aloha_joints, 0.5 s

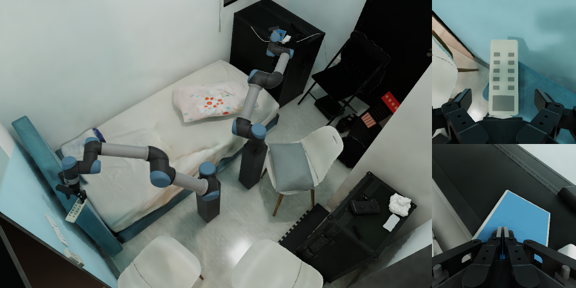R joints 119 -25 28 -148 -82 335, 642 -1078 874, 51 -65 -57, -62 -73 28, 1. L joints -122 -46 23 -77 -70 -62, 244 1038 1021, -19 32 -93, 85 52 0, 85. Camera -857 917 2775, 42 -36 -83, -65 -76 1
[-2.138, -0.804, 0.404, -1.350, -1.227, -1.082, 1.00, 2.073, -0.440, 0.495, -2.586, -1.433, 5.839, 0.01]

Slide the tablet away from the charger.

[-2.138, -0.804, 0.404, -1.350, -1.227, -1.082, 1.00, 2.087, -0.493, 0.601, -2.634, -1.443, 5.847, 0.00]
